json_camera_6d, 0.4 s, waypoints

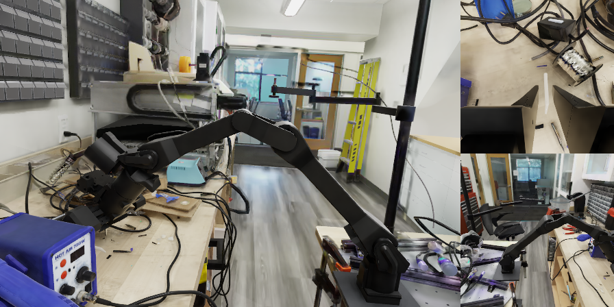R -303 167 687, -64 66 39, 36 -19 91, 18. Camera 381, 6 -98 -21
{"arm": {"position": [-0.303, 0.167, 0.687], "rotation": [-0.677, -0.727, 0.117, 0.364, -0.193, 0.911], "gripper": 0.018}}

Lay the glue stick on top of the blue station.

{"arm": {"position": [-0.301, 0.166, 0.691], "rotation": [-0.679, -0.725, 0.118, 0.363, -0.192, 0.912], "gripper": 0.018}}
